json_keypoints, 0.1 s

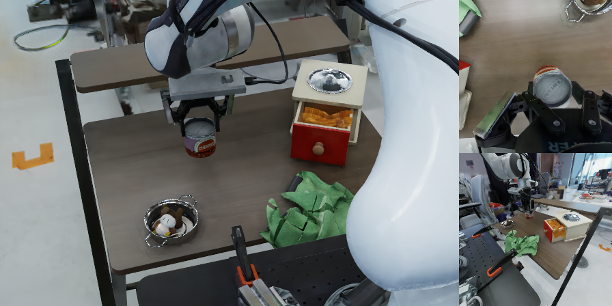R 640 153 99, 0 -2 -100, 3 100 -2, 66. Camera -364 319 898, 74 -17 -65, -22 -98 0
{"arm": {"points": [639.1, 155.8, 219.4, 638.6, 110.5, 100.3, 640.8, 196.1, 98.6]}}

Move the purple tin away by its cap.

{"arm": {"points": [630.7, 110.2, 230.0, 615.7, 70.5, 109.8, 645.8, 151.0, 110.2]}}
